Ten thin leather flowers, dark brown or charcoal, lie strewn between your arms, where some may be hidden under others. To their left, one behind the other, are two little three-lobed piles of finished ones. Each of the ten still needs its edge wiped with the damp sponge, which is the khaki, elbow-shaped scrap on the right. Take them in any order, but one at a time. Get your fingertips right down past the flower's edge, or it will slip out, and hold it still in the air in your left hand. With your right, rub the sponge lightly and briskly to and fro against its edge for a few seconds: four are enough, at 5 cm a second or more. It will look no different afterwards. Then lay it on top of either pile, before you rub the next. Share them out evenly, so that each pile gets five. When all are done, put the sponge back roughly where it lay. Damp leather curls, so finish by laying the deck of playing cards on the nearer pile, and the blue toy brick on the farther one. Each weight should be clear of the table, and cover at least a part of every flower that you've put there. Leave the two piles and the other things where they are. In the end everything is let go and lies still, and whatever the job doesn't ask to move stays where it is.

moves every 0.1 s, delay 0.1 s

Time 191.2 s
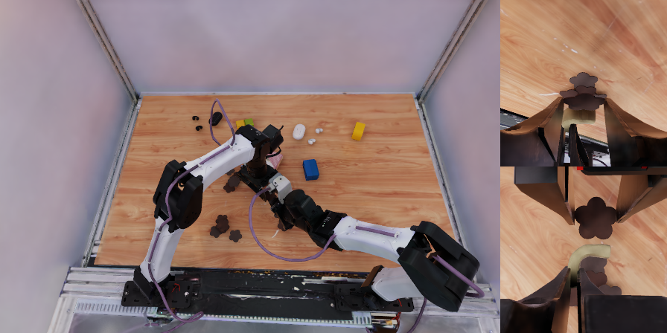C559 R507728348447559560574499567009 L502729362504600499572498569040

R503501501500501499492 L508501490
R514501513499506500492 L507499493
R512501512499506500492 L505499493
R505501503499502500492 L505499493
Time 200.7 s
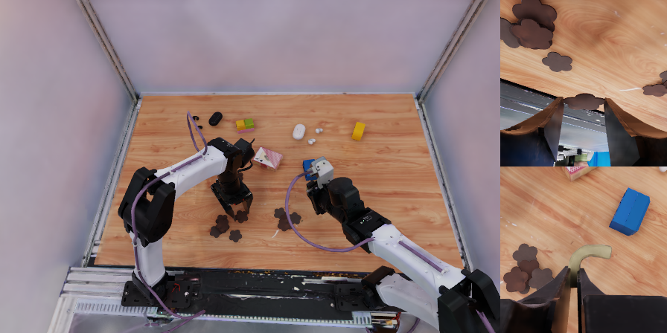C559 R534716356458551575586496551009 L477729344502599486586506550040

R528529477488495496492 L460515507508505503490
R520530476488494497492 L469519513509505503490
R515531475487493498492 L475523516509505504490
R513532475487494498492 L478527516508505504490
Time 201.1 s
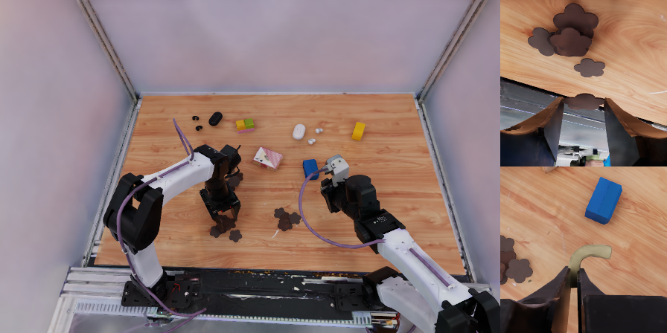C559 R544714357462551577588494548009 L470731340502599485589505545040

R511530476487494499492 L479525517508504504490
R506530477488494499492 L480523519508503505490
R504529477488494500492 L481522519508502505490
R500529478488493500492 L483520519508501505490
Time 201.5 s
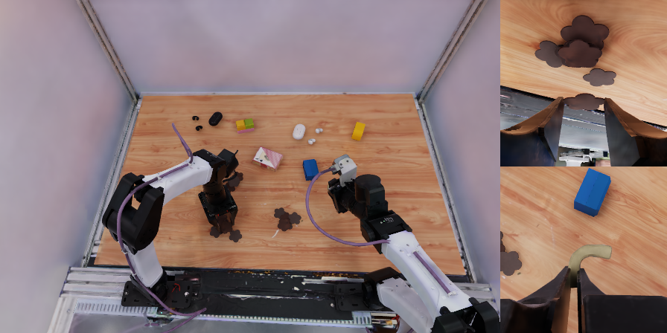C559 R549714357464552577589494546009 L468734339502599485591504541040

R497529478488493500492 L483522518508500505490
R494529478489493500492 L483523519508499506490
R493528478489493501492 L484521519508498506490
R494528479489494501492 L484520519507498506490
